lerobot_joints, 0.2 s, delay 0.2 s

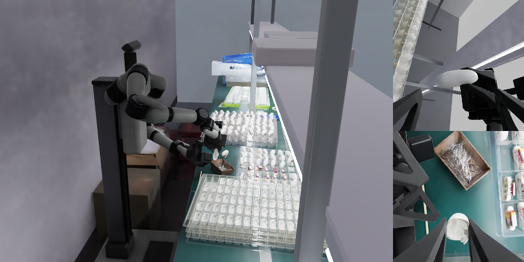R joints -40 66 -50 -118 21 28 -51, 418 -133 169, 5 53 -85, 99 -12 -1, 22. L joints 28 20 -35 -111 105 13 -25, 380 -99 136, 78 -56 28, 7 52 85, 79. Camera 496 -1753 859, -10 93 -34, 99 11 0
{"right_j1.pos": -39.9, "right_j2.pos": 66.1, "right_j3.pos": -49.8, "right_j4.pos": -118.1, "right_j5.pos": 20.9, "right_j6.pos": 28.2, "right_j7.pos": -51.3, "right_grip.pos": 25, "left_j1.pos": 27.5, "left_j2.pos": 20.1, "left_j3.pos": -34.9, "left_j4.pos": -111.3, "left_j5.pos": 105.4, "left_j6.pos": 12.9, "left_j7.pos": -24.5, "left_grip.pos": 88}

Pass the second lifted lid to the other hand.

{"right_j1.pos": -40.0, "right_j2.pos": 65.6, "right_j3.pos": -49.5, "right_j4.pos": -118.4, "right_j5.pos": 21.2, "right_j6.pos": 28.7, "right_j7.pos": -50.5, "right_grip.pos": 21, "left_j1.pos": 27.1, "left_j2.pos": 20.1, "left_j3.pos": -35.0, "left_j4.pos": -111.3, "left_j5.pos": 105.4, "left_j6.pos": 13.1, "left_j7.pos": -24.4, "left_grip.pos": 89}
